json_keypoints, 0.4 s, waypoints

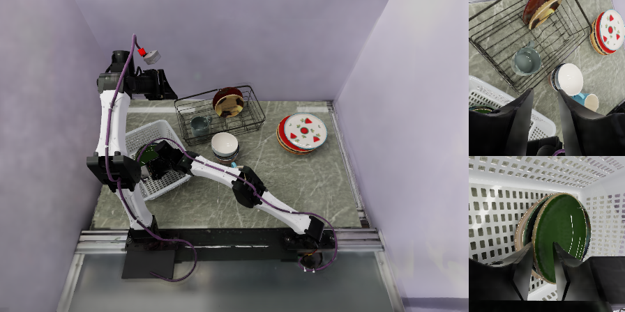R 307 336 64, 10 82 -57, 66 37 65, 27. L 457 224 338, 59 -58 -57, -37 -82 44, 35. Camera -178 3 969, 51 -2 -86, -1 -100 1
{"right": {"points": [295.9, 238.5, 132.8, 291.9, 327.7, 49.2, 323.0, 345.2, 79.7]}, "left": {"points": [386.4, 293.2, 406.1, 446.8, 201.5, 350.5, 467.4, 246.5, 326.1]}}

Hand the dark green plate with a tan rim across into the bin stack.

{"right": {"points": [282.9, 223.0, 159.4, 263.1, 302.2, 65.1, 311.4, 331.1, 103.9]}, "left": {"points": [386.4, 293.0, 406.4, 446.8, 201.2, 350.6, 467.5, 246.8, 325.9]}}
